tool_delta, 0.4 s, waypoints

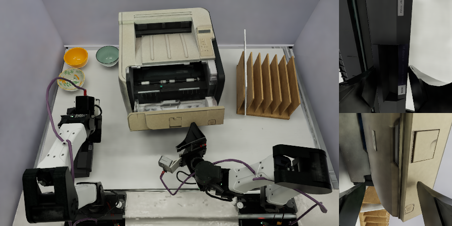R 78 800 376, -40 8 92, 0 -100 9, 82. L -315 894 398, -26 89 37, 97 24 9, 47. Camera 958, 0 87 50, 100 0 0

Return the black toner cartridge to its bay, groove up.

R487473498509498490500 L522497486501506501473
